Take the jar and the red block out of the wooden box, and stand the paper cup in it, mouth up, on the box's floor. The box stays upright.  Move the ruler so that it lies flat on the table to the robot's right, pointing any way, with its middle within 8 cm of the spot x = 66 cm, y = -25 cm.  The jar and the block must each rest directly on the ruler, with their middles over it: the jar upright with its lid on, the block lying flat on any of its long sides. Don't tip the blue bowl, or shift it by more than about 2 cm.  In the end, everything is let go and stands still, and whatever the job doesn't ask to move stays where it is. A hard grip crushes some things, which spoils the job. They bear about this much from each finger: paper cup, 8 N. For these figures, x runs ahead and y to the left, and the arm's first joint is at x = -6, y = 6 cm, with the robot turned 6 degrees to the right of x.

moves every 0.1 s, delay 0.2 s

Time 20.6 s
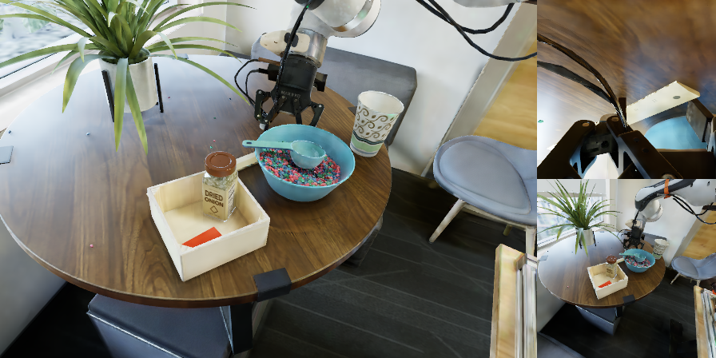C542 R517606392483576437597500474058e610516357

R494505508
R488505516501503499500
R481505525501507499500
R476505533500512499500
R474505537500516499500
R480505531500514499500
R482505529500515499500
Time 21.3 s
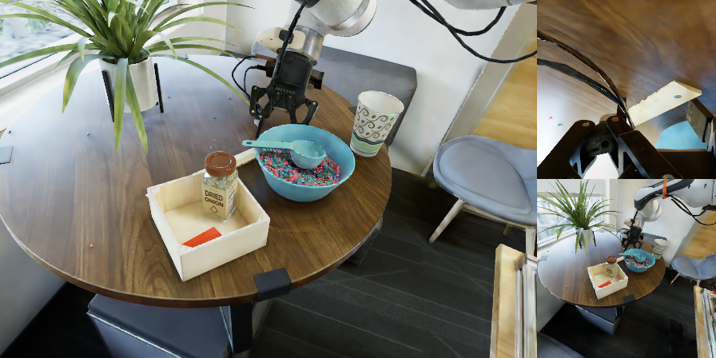C542 R513606396479576439595500468059e610518358

R483505527500516499500
R485505523500515499500
R488506519500514499500
R491506516500515498500
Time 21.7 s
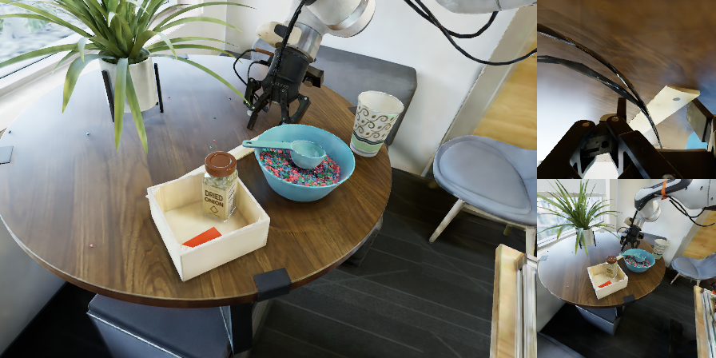C542 R508606403470576442589501455059e609521360

R494506509506513494500
R497505502512511490500
R500500500500500500500
R500500500500500500500
